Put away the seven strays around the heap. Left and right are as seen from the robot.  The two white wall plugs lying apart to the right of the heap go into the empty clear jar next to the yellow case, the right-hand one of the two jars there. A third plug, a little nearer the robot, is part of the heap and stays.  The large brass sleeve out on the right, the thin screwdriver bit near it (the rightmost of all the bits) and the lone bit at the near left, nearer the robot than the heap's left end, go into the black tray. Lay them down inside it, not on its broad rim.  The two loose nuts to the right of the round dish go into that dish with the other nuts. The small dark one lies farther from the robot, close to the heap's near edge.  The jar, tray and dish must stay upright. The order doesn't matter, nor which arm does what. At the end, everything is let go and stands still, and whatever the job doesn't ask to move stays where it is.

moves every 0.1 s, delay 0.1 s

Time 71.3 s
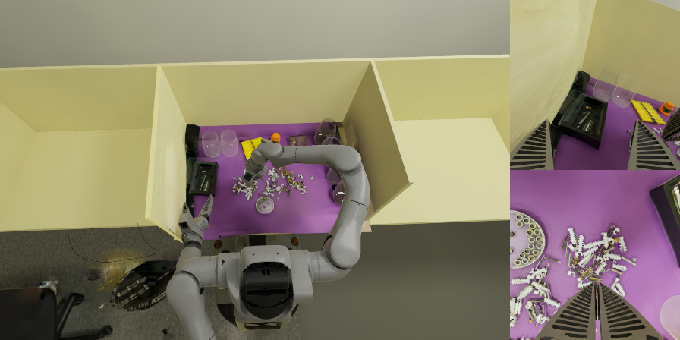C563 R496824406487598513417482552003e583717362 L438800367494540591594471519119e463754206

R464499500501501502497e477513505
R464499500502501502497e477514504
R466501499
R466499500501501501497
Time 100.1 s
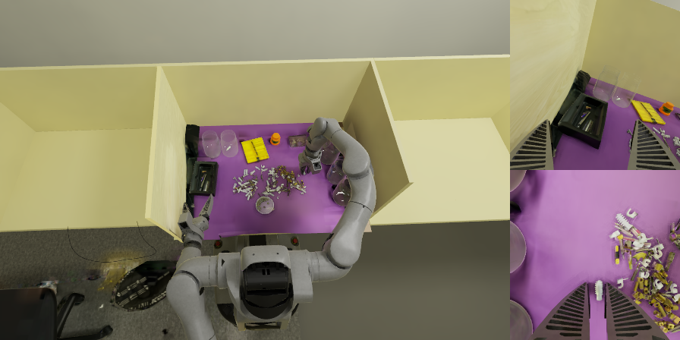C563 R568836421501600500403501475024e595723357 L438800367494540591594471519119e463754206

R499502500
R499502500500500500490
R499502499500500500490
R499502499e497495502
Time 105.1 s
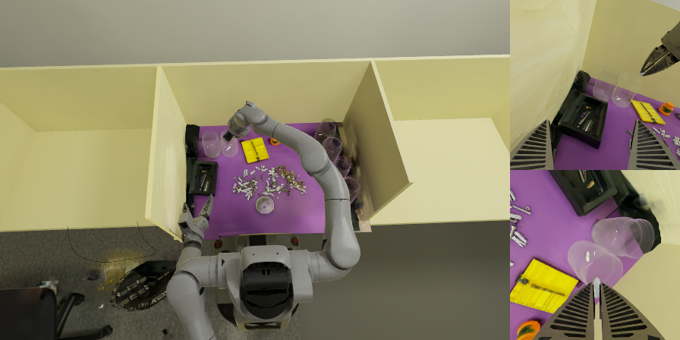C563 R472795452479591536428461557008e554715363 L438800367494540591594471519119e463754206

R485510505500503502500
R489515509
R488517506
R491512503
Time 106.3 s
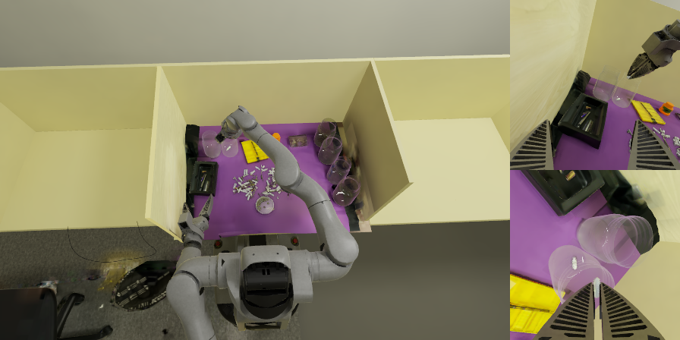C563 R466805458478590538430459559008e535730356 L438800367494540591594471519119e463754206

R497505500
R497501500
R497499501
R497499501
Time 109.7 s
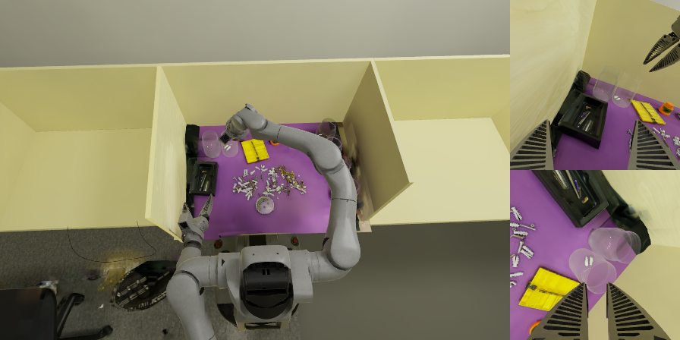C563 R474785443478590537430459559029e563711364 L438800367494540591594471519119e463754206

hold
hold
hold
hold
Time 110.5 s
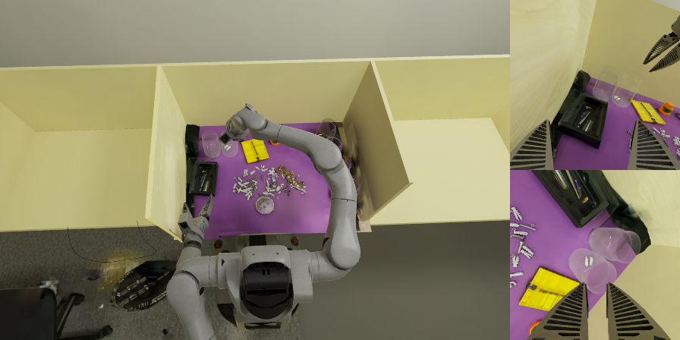C563 R474785443478590537430459559029e563711364 L438800367494540591594471519119e463754206

done
